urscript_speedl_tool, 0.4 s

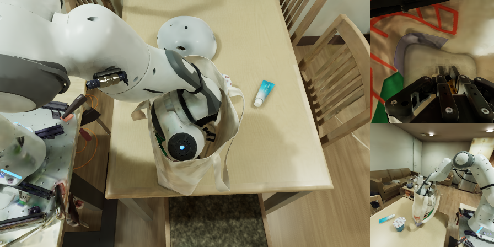R 45 856 403, 15 84 52, 96 -1 -27, 17. Camera 876, 0 89 45, 100 0 0

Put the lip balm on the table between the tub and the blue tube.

speedl(in_tool([0.014, -0.021, 0.006, 0.14, 0.04, -0.04]), a=5)
rq_move(244)
